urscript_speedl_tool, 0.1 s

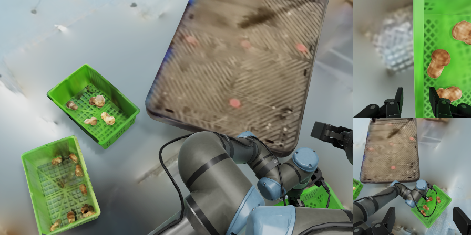R 308 633 288, 17 86 48, 94 1 -35, 88. L 397 1390 392, 6 99 -14, 40 -16 -90, 43. Camera 1484, 0 88 47, 100 0 0

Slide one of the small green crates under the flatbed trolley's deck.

speedl(in_tool([0.000, 0.000, 0.000, 0.00, 0.00, 0.00]), a=5) # right
rq_move(0) # right
speedl(in_tool([0.000, 0.002, -0.008, -0.01, 0.02, 0.00]), a=5) # left
rq_move(249) # left
